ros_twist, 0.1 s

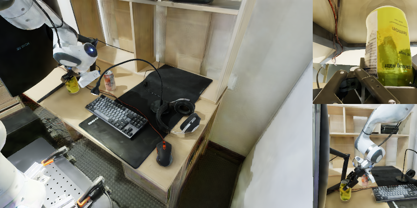R 485 456 101, -9 74 -67, -99 -14 -2, 64. Camera 94 -466 628, 62 44 -65, 58 -82 0

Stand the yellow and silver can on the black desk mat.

twist: {linear: {x: 0.003, y: -0.008, z: 0.062}, angular: {x: 0.00, y: 0.00, z: 0.00}}
gripper: {position: 0.063}
